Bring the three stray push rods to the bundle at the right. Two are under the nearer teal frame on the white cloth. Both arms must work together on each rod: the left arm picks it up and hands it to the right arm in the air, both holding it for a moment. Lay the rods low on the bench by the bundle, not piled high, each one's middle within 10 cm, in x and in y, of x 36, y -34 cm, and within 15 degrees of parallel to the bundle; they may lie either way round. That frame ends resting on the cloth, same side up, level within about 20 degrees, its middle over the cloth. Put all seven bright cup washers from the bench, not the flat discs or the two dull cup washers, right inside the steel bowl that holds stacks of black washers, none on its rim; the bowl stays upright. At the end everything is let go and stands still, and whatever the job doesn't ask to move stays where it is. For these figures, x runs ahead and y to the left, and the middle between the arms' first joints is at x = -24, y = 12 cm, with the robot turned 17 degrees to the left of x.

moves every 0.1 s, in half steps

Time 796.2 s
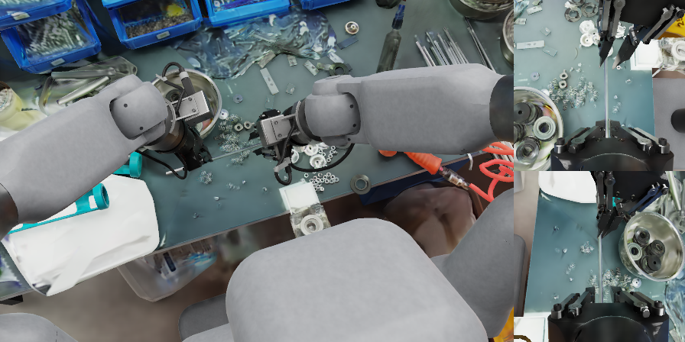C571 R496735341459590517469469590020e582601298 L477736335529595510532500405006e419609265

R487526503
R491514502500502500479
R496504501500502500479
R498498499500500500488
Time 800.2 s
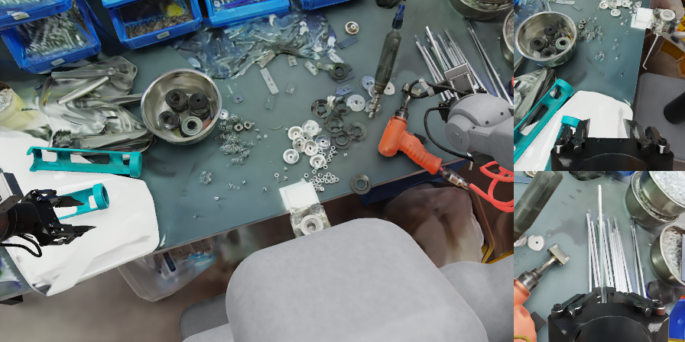C571 R608746373526581553586455525005e618616283 L423723305540588524551500414049e394618204

R531584517486498484495e493546585
R531584517486498484495e489550584
R524564511489498489495
R518542509492500492495
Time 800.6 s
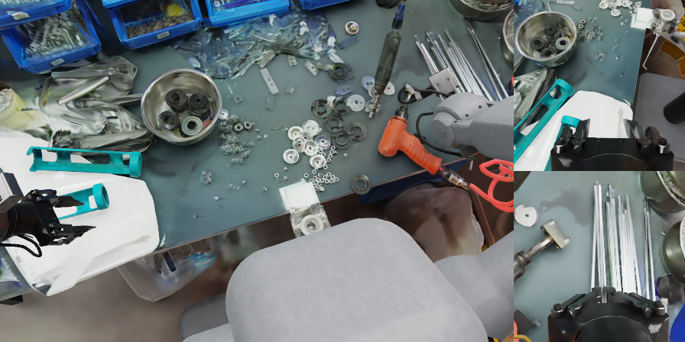C571 R613761375533582546581450530005e617624297 L422723305540588524551500414049e394618204

R509518507
R503506503
hold
hold
R502506499
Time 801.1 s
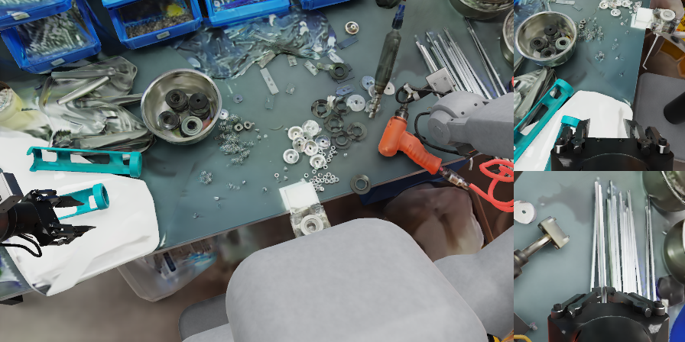C571 R613762376535582545580449531005e616626299 L422723305540588524551500414049e394618204

R502512499
R502512501
R501508502
R499506502
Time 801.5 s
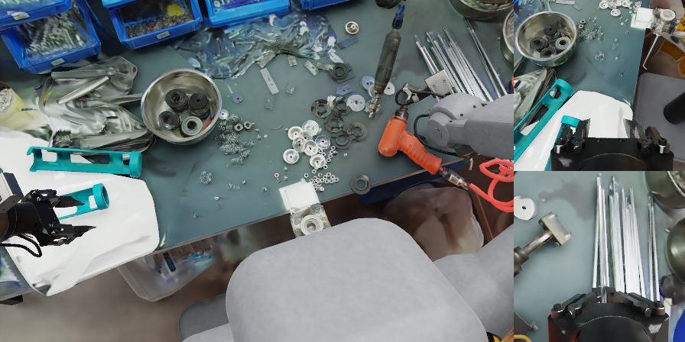C571 R614764375535582545581449531005e617627300 L422723305540588524551500414049e394618204

R499506502
R499506502
R501504502
R501504502
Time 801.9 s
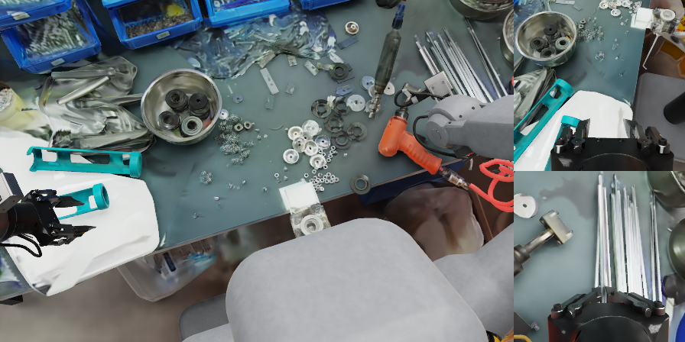C571 R614766375535582545581449531005e617628301 L422723305540588524551500414049e394618204

R499500504502500501514
R499498502502500501509
R499498502500500500507
hold
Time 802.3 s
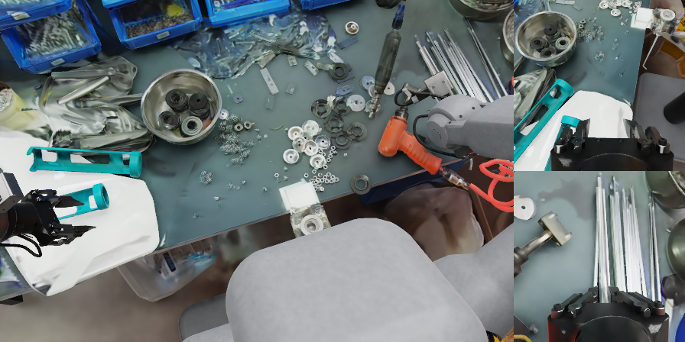C571 R614765376535582545581449530014e617628301 L422723305540588524551500414049e394618204

hold
hold
hold
hold
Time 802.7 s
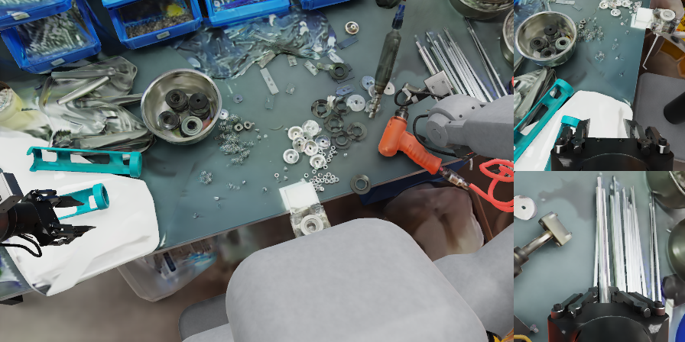C571 R614765376535582545581449530014e617628301 L422723305540588524551500414049e394618204

hold
hold
hold
R497484495
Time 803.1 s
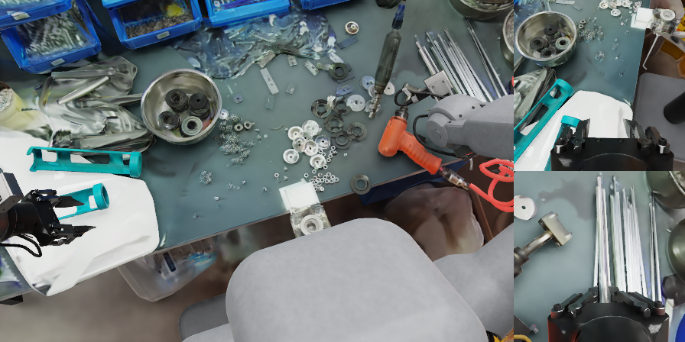C571 R613765375535582545581449530014e617627300 L422723305540588524551500414049e394618204

R494470490
R472440482501492502500
R452420472498484506500
R420416467497472512500
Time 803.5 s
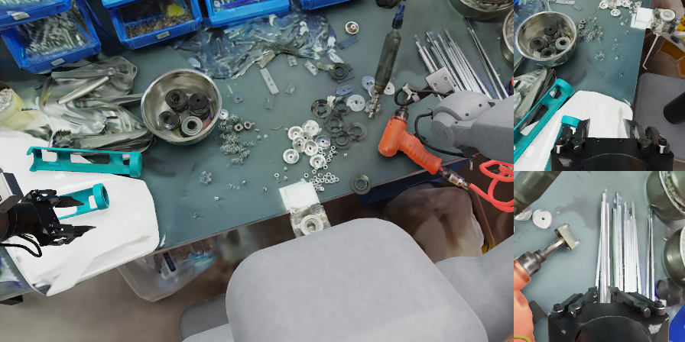C571 R606753371528584546580453538014e614617291 L422723305540588524551500414049e394618204

R401426466495462517500
R392442462491456518500e470436427
R393450466489454516500e466446443
R396464469488452513506
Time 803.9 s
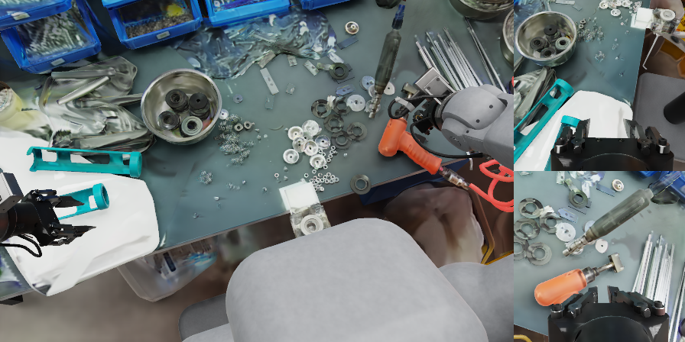C571 R583742364501590544568467566014e609606279 L422723305540588524551500414049e394618204

R398476472487452511506
R399488476486450506509
R403494484486450505506
R407502485485450502509
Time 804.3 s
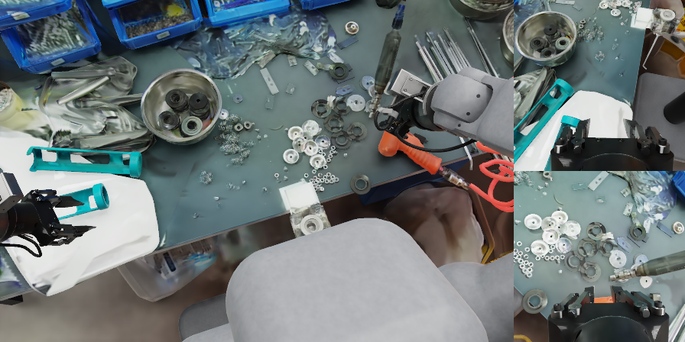C571 R562740357483594530540479589024e606604280 L422723305540588524551500414049e394618204

R407504485485450500507
R407504485486450498509
R407506483485450496506
R405510484485448494509
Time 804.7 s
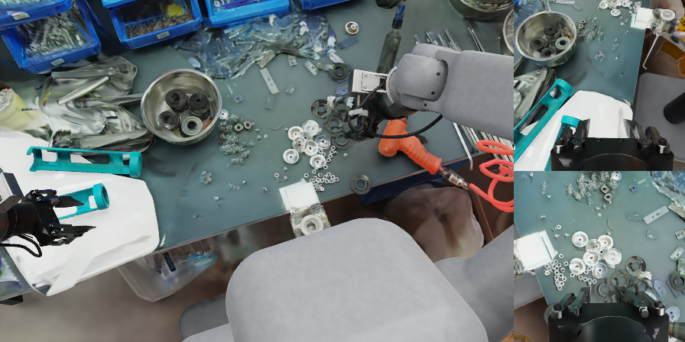C571 R542742352477597510504491599034e597605292 L422723305540588524551500414049e394618204

R403516484487448494507
R409536485489456495508
R414554487491462493505
R433572488493474496500
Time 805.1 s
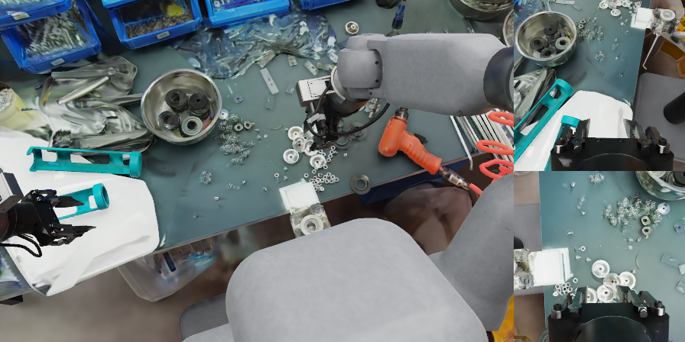C571 R524750348480598495475499597042e582608308 L422723305540588524551500414049e394618204

R446578491497486497500
R470564496
R480544497
R493522502
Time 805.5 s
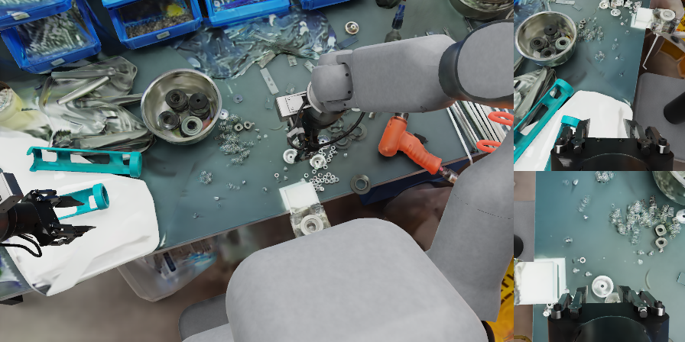C571 R518762347482598493471501596042e574614317 L422723305540588524551500414049e394618204

R498506501
R498500506
R498500506
R498498506
R499498504
hold
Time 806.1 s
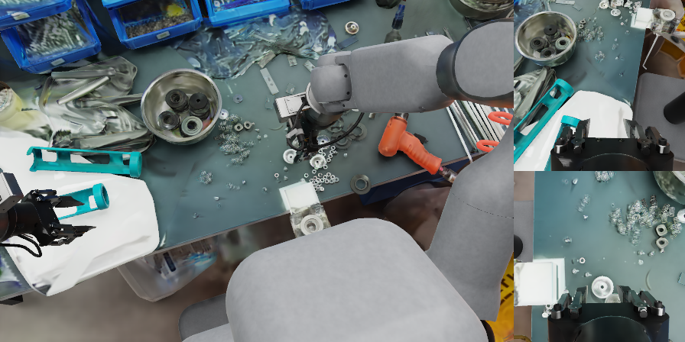C571 R518762347482598494471501596042e574615317 L422723305540588524551500414049e394618204

hold
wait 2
R502506501
R502512501
R502514501
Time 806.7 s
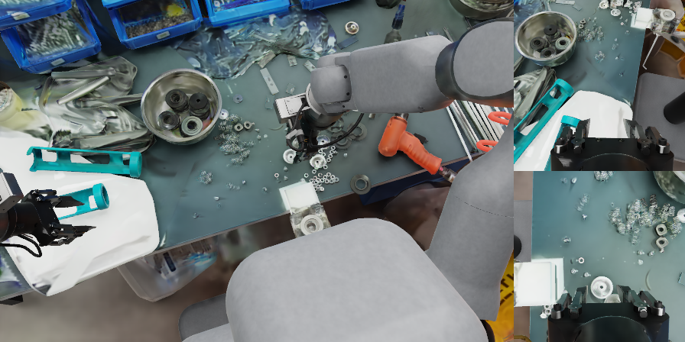C571 R518763347481598494471500596042e573616318 L422723305540588524551500414049e394618204

R502512501
R502512501
R500512500
R502510501
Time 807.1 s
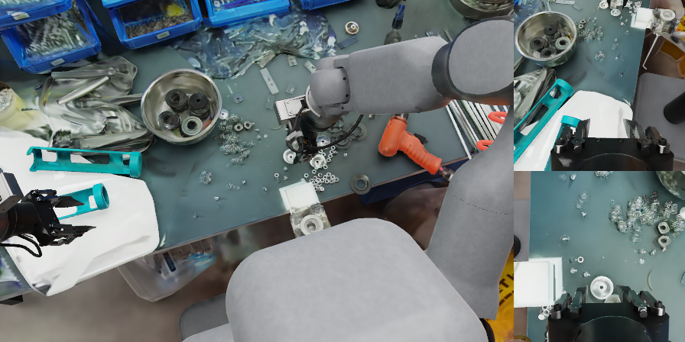C571 R518765347481598494471500596042e573617319 L422723305540588524551500414049e394618204

R502508501
R500508500
R500510500
R500510500
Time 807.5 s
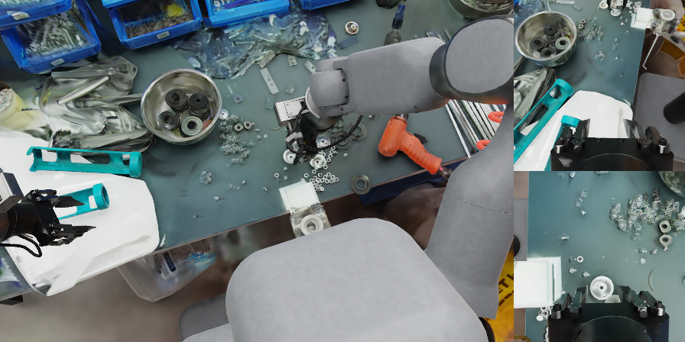C571 R518767347482598494471500596042e572618320 L422723305540588524551500414049e394618204

R500506500
R500504500
R500504500499500502477
R500506500499500502477
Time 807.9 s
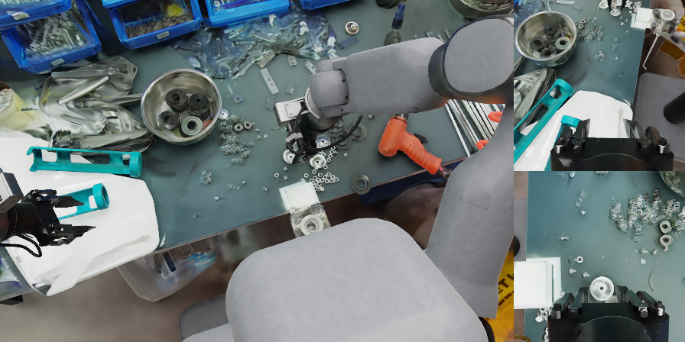C571 R518767347481598494471500596035e572618320 L422723305540588524551500414049e394618204

R500500500500500500484
R500500500500500500486
R500500500500500500486
R500500500500500500486
hold
R500484500
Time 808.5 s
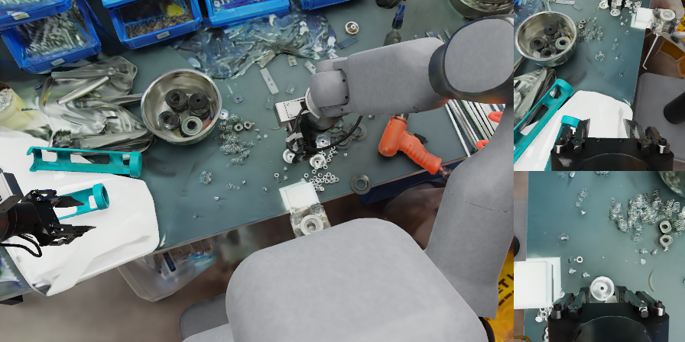C571 R518767347481598494471500596034e573617319 L422723305540588524551500414049e394618204

R499468502
R488432505
R479404509499500502490
R444402530502500507490
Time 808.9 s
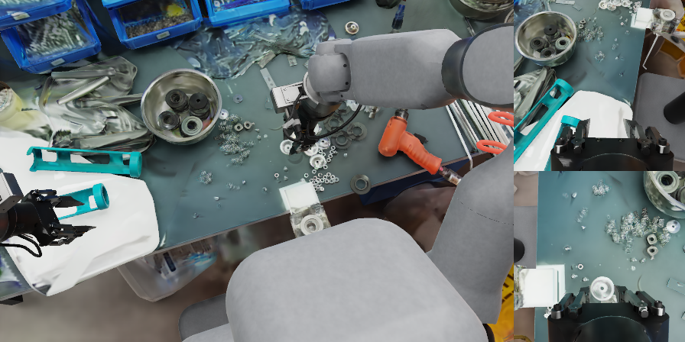C571 R514752349480598493471501596034e573611314 L422723305540588524551500414049e394618204

R418416548503500511490
R395450558505500514490
R384476566506500516490
R383496561504498516490
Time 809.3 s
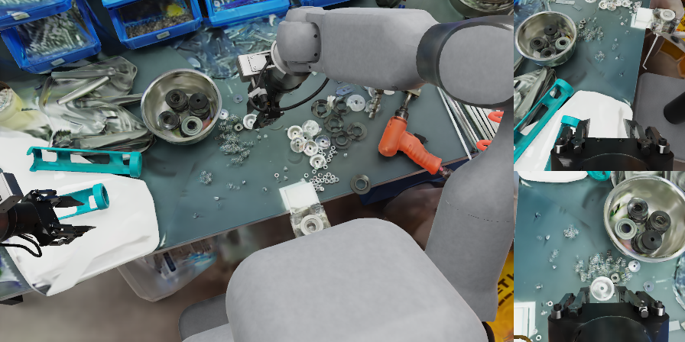C571 R493743360470595496471495595034e566613316 L422723305540588524551500414049e394618204

R382498565504498516490e461554550
R380500564504500516490e463560552
R380500564503500518490
R383504563504498516490
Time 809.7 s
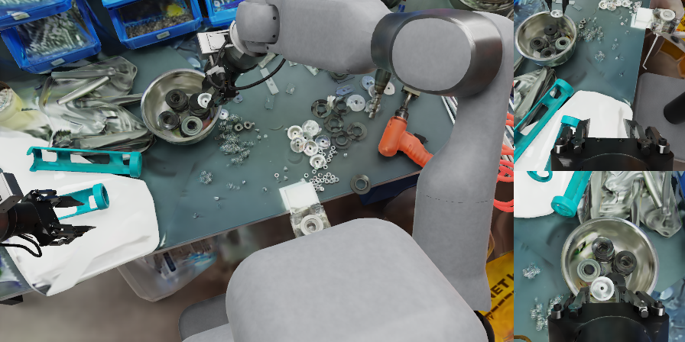C571 R469743372460592498471489595034e557624325 L422723305540588524551500414049e394618204

R387510562502498515490
R419538544501500511490e466576540
R454562531502502507490e485578537
R482562514
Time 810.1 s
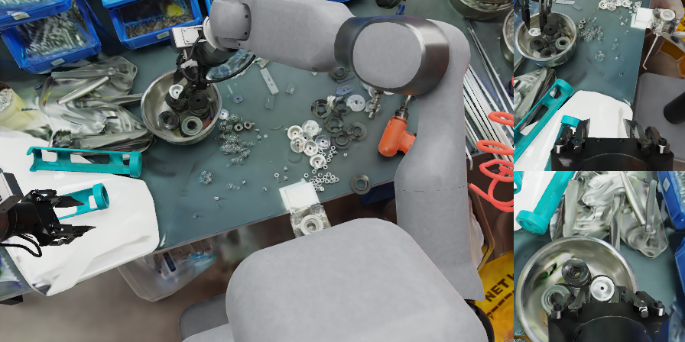C571 R454752380454589499471486595034e550637332 L422723305540588524551500414049e394618204

R491546504
R495522503500500500514
R500508500498498499510e505514505
R501500502500498500508e509510505
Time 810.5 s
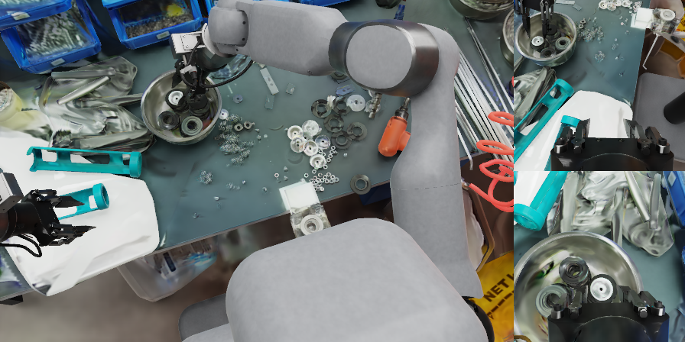C571 R453756380454589499470486595043e549641334 L422723305540588524551500414049e394618204

hold
hold
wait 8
R501482498
R502464499
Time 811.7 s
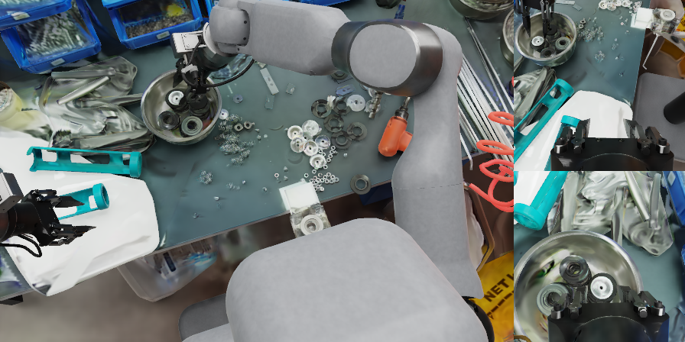C571 R454754380454589499471486595043e552640333 L422723305540588524551500414049e394618204

R527434491499508498500
R551418481499514496500e568442477
R586446466498524491500e593442472
R611484450495534488500
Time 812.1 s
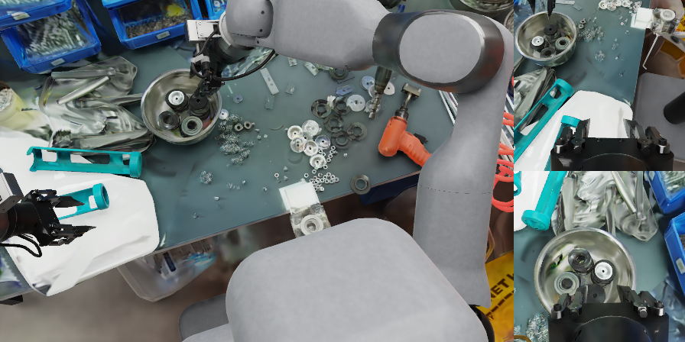C571 R468743377459591505485488598043e564629328 L422723305540588524551500414049e394618204

R628504436492536485500
R627502438492534485500
R626500442491534487500e559440444
R626500443491536489500e547436436
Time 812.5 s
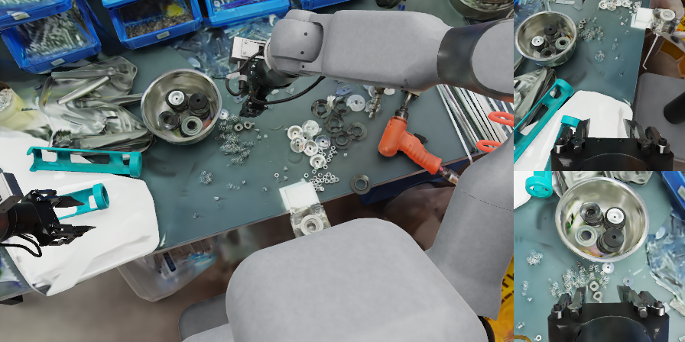C571 R494743366469595509511494599043e581620319 L422723305540588524551500414049e394618204

R629500446491536487500
R631504445491536487500
R615524451490532491500e530466450
R602542455490526493500e503468466
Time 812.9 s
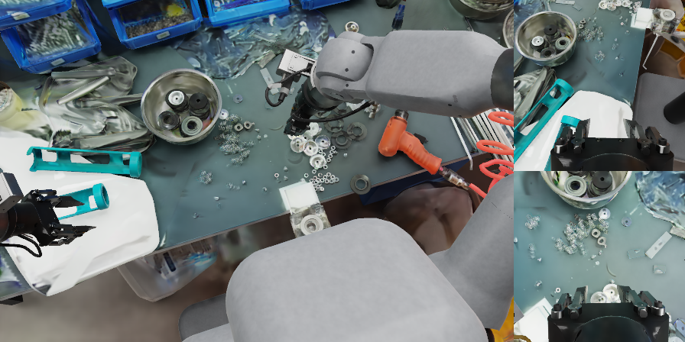C571 R519746356479597509535499594043e590613310 L422723305540588524551500414049e394618204

R583568469494518492500
R556584476497512497500
R531574479496508499500e467510528
R516552488e454500523
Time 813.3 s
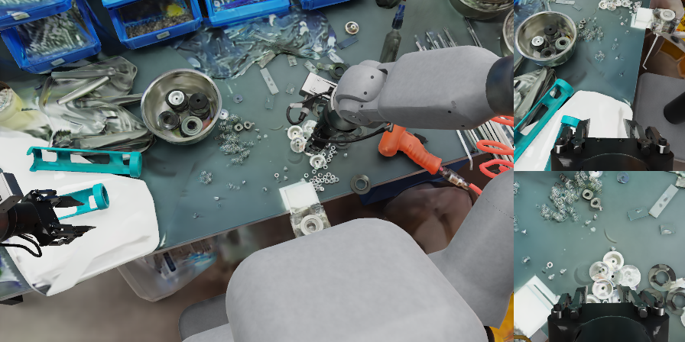C571 R528760352481598508542501591043e588614312 L422723305540588524551500414049e394618204

R508524500
R506510500
R499500504
R499498504
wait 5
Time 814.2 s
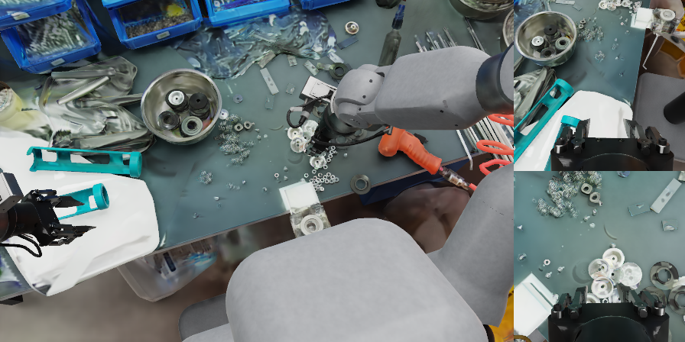C571 R529762352482598508542500591043e585615313 L422723305540588524551500414049e394618204

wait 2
R502506501500496500500
R502512501500492500500
R502514501501494498500
R502514501e479500509
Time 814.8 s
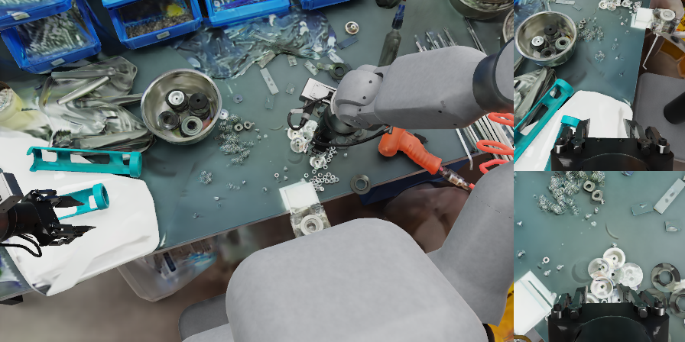C571 R529764352482598508539500592043e584615314 L422723305540588524551500414049e394618204

R500514500e479500509
R504512499
R502510499
R502508501
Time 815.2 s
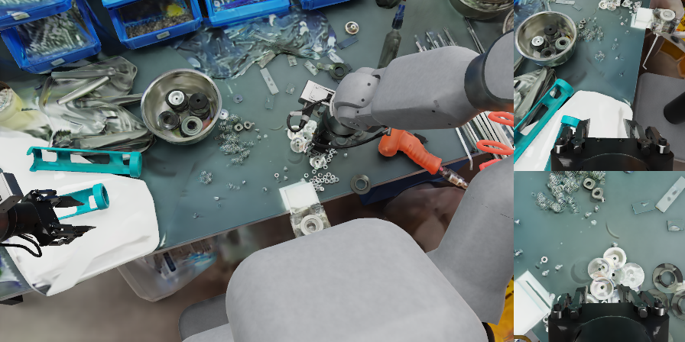C571 R529766352482598508539500592043e582615315 L422723305540588524551500414049e394618204

R502508501
R500504500
R500502500
R500502500500500500476
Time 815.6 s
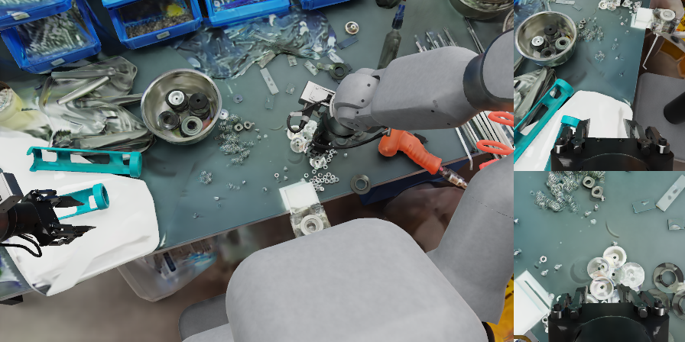C571 R529766352482598508539500592040e582616316 L422723305540588524551500414049e394618204

R500502500500500500476
R500502500500500500483
R500502500500500500487
R500502500500500500487
R500500500500500500487
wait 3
R500484500
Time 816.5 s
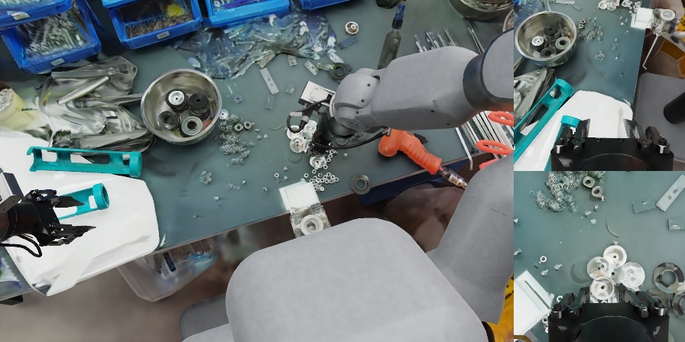C571 R529766352482598508539500592034e582615315 L422723305540588524551500414049e394618204

R498470499
R487434503
R479408502
R442404515505496505490
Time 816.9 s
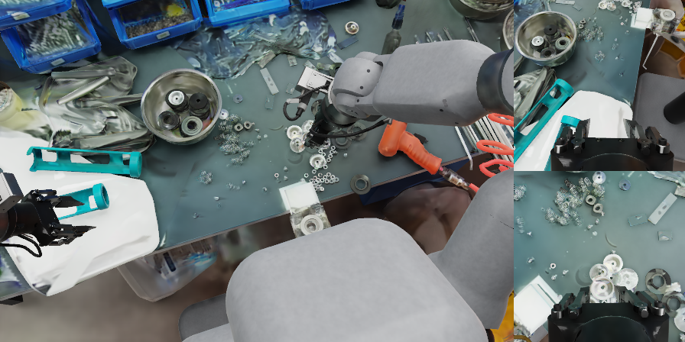C571 R525753353481598508539500592034e581609309 L422723305540588524551500414049e394618204

R414414518504494509490e448452463
R392446522504492509490e424470491
R381472531508492510490
R377494526505492512490
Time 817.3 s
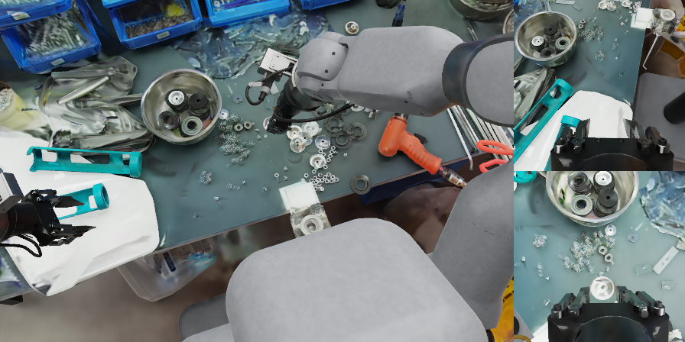C571 R503743357474596510534500594034e569605308 L422723305540588524551500414049e394618204

R377498526505492512490
R374498527505492512490
R374498527503492511490
R374496527503492511490
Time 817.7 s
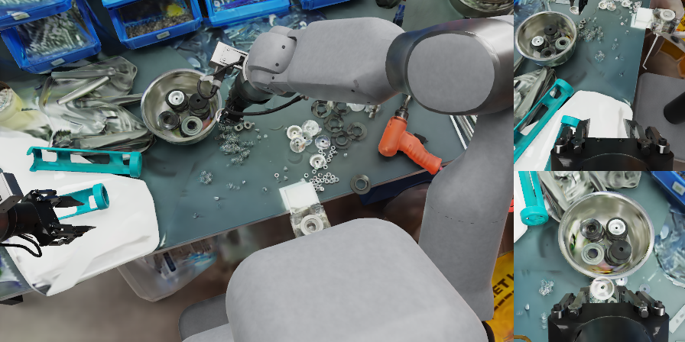C571 R478743362466593510529500596034e557611315 L422723305540588524551500414049e394618204

R372496527503494513490e461548543
R377504526503494513490e466558547
R385514526503494511490
R420538519502496507490
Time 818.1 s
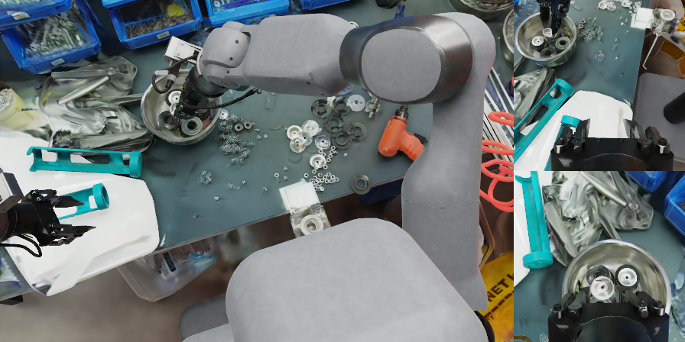C571 R454746367458590510525500597034e549621323 L422723305540588524551500414049e394618204

R451558513e481566540
R484558506e504562538
R490542499
R495518503502500501514
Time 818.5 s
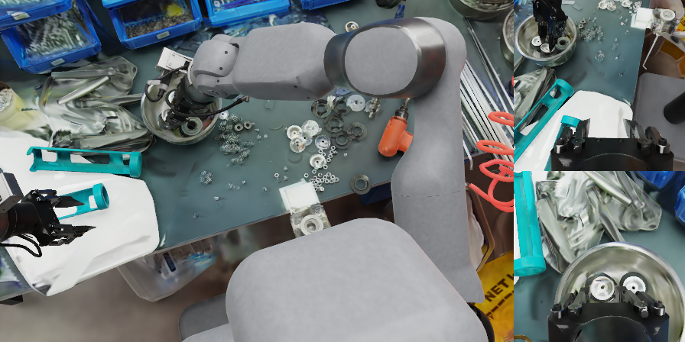C571 R450756368457590511525500597035e547631329 L422723305540588524551500414049e394618204

R498506501502498501511
R500500500500498500508e507504504
hold
hold
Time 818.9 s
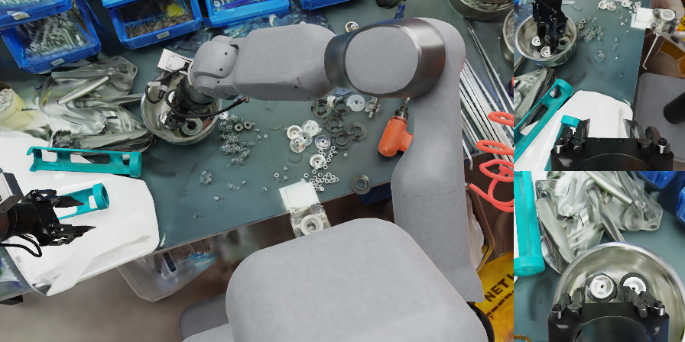C571 R450756368457590510524500597044e547632329 L422723305540588524551500414049e394618204

hold
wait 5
R502484501
R504468499
R522438496500504500500
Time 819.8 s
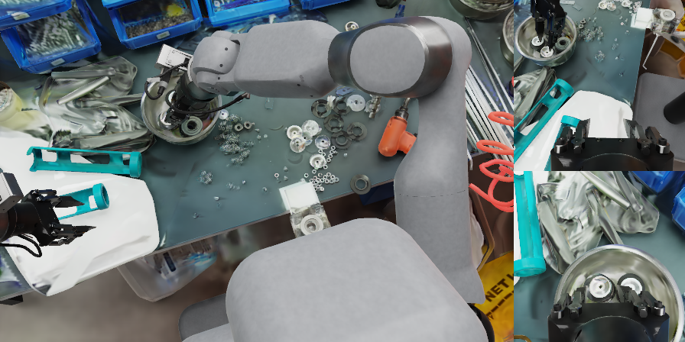C571 R451752368457590511524500597044e550629328 L422723305540588524551500414049e394618204

R542420491499506498500e555450474
R582444487500514494500e570448472
R613482481498520491500
R633508470493520488500
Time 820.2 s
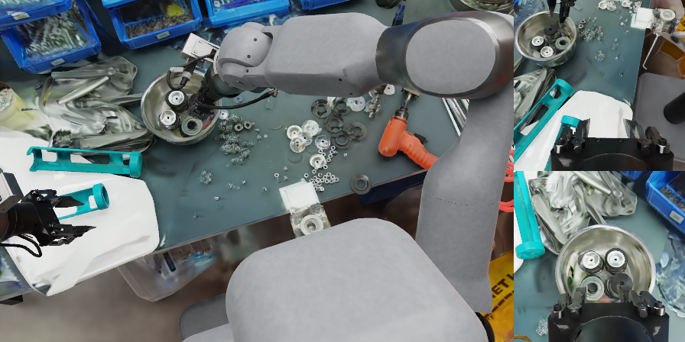C571 R469742366463592514535500594044e562619322 L422723305540588524551500414049e394618204

R630504474492520490500
R629502476494522490500e541448449
R631504476495522488500e529442442
R631502476495522488500
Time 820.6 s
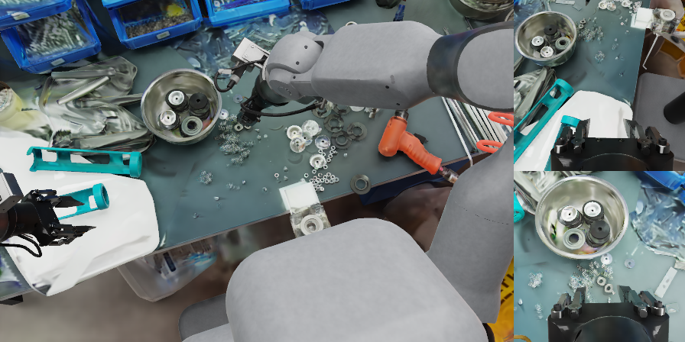C571 R496743362472595516549500587044e572610313 L422723305540588524551500414049e394618204

R631504476492524490500
R629506476492522490500e528464450
R624508478494520490500e512460447
R613528481494518492500
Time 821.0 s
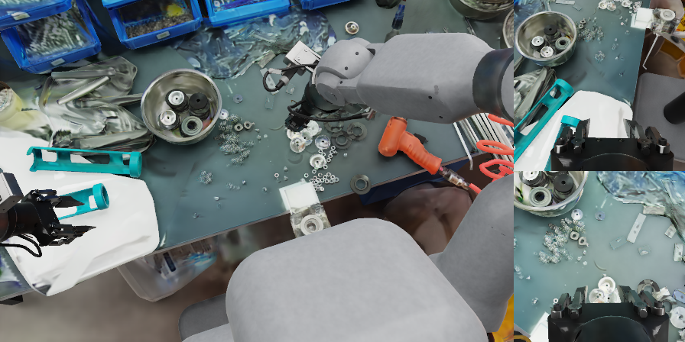C571 R521744359481597515562500578044e579605305 L422723305540588524551500414049e394618204

R600550482493518494500
R575572483495512495500e492514521
R549582487497506497500e477524539
R530570488
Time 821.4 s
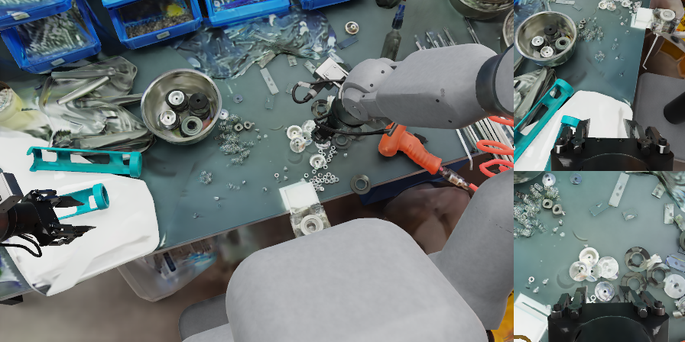C571 R535758356485598514568500574044e580608308 L422723305540588524551500414049e394618204

R517550492
R506524500
R504508501
hold
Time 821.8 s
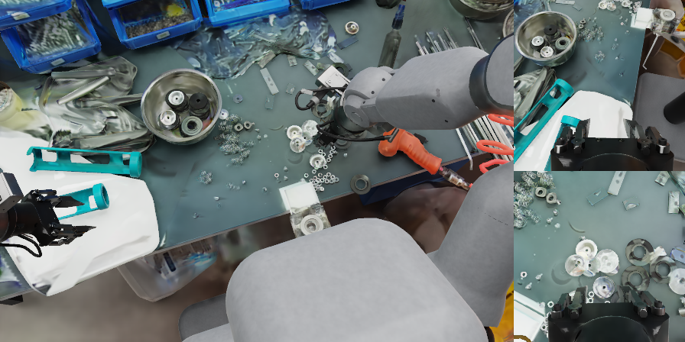C571 R536762356485598513568501574044e580611311 L422723305540588524551500414049e394618204

hold
hold
R504508501
R506516502
R506514502
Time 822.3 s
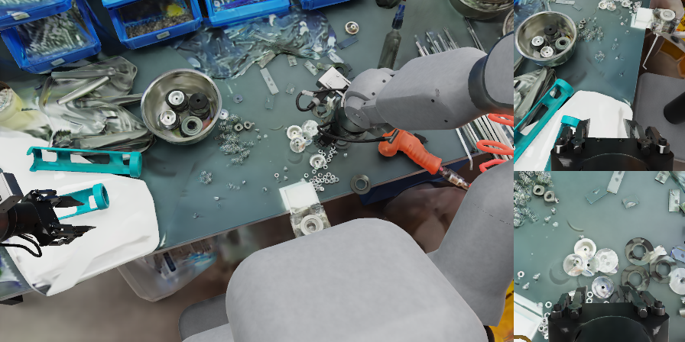C571 R536764356485598513568500574044e580612312 L422723305540588524551500414049e394618204

R502512501
R499512502
R500510500
R499506502
